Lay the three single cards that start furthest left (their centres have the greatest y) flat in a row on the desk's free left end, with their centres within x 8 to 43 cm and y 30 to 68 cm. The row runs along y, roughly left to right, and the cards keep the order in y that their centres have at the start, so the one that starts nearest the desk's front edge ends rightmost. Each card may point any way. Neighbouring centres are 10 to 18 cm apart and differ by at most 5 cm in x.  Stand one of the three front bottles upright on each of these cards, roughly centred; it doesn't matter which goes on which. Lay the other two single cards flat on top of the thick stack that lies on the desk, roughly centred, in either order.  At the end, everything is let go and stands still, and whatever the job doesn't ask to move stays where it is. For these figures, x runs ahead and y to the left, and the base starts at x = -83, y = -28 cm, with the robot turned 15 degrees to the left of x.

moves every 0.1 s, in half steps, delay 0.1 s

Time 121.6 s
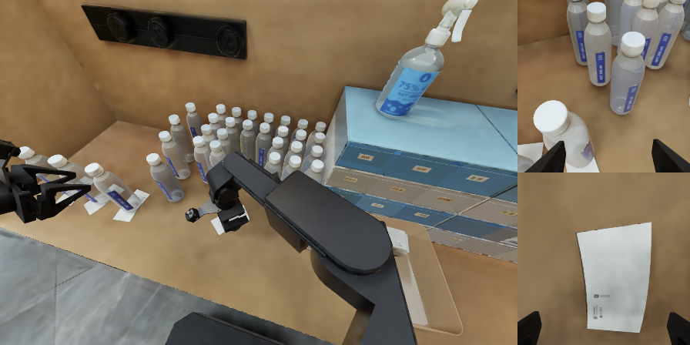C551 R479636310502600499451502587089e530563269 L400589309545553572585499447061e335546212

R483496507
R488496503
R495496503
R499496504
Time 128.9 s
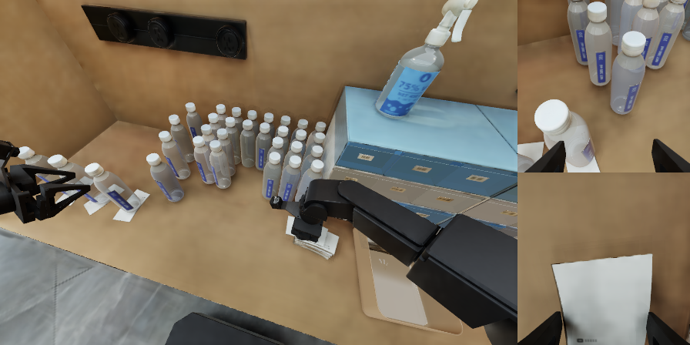C551 R535633301500600499535501594059e577554246 L400589309545553572585499447061e335546212

R525502493
R526502495
R524506498
R519510501
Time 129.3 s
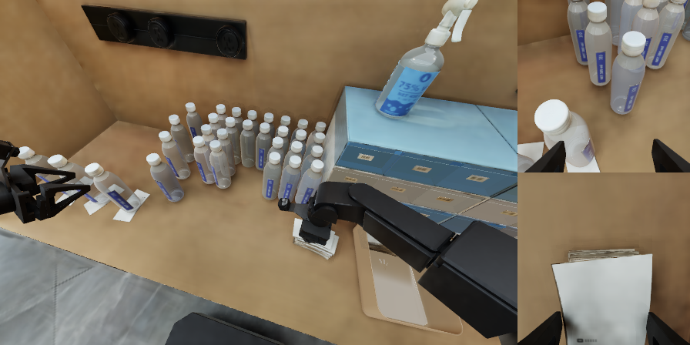C551 R539634299500600499535501594059e580554244 L400589309545553572585499447061e335546212

R519512501
R518512499
R515516500
R511520501
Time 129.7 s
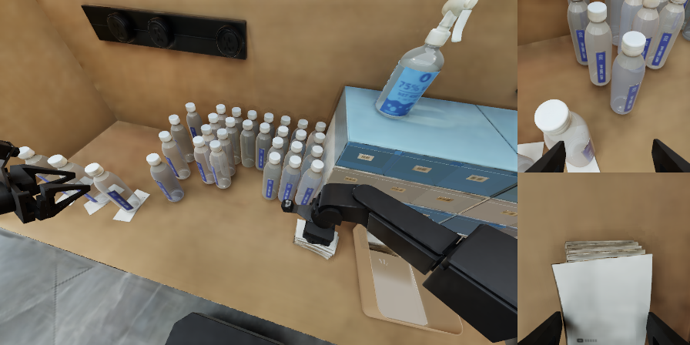C551 R541634299500600500534500594059e581554243 L400589309545553572585499447061e335546212

R509526502
R508528500
R506524498
R504516499
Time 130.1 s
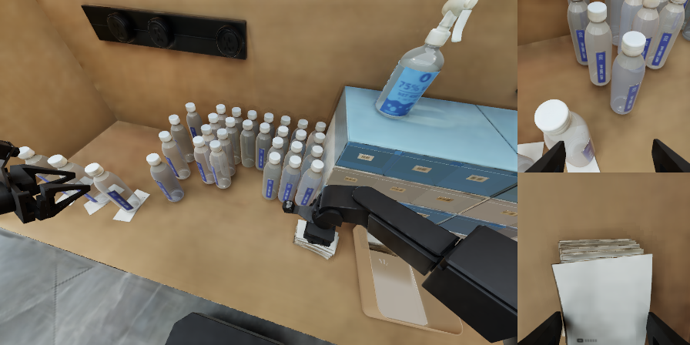C551 R541636299500600500534500594059e581555243 L400589309545553572585499447061e335546212

R504514499
R504514499
R504514499
R502510499
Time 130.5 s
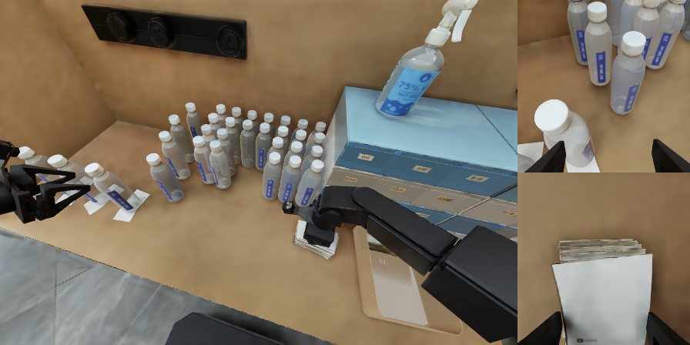C551 R541637299500600499534501594059e581555243 L400589309545553572585499447061e335546212

R502504501
hold
hold
hold
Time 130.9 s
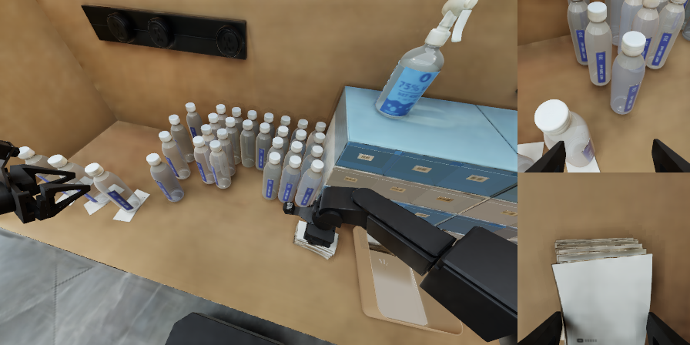C551 R542638299500600499535501594059e581556243 L400589309545553572585499447061e335546212

hold
R498502501500500500517
R498500501500500500517
R498500501500500500511
hold
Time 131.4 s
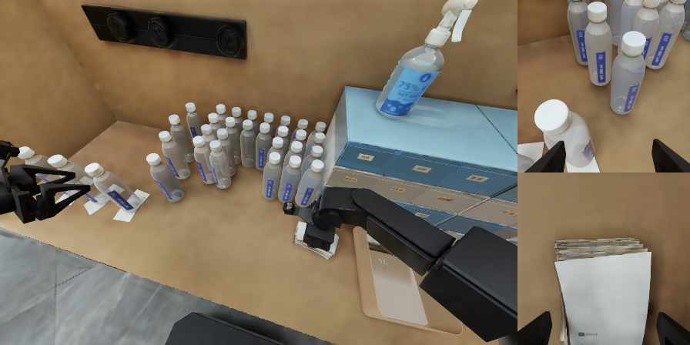C551 R542638299500600499535501594075e581556243 L400589309545553572585499447061e335546212

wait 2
R501472498
R501444498500502500500
R507426488502510501500
R517420477506518500500
